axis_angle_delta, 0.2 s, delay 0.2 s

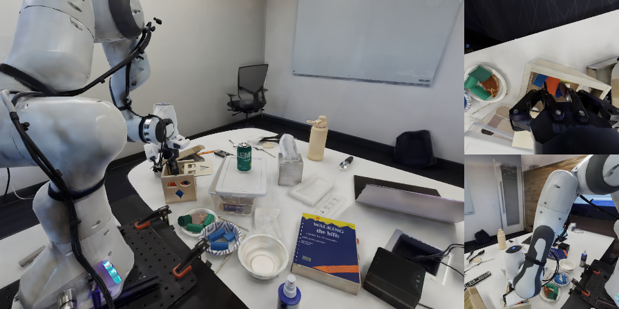R 400 359 90, 0 1 -100, 35 94 0, 39. Camera -20 -459 646, 62 64 -45, 71 -70 -2

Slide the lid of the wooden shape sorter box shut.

position: 0.0 -0.1 6.3; rotation: -0.84 0.17 0.52 0.1; gripper: 3.9
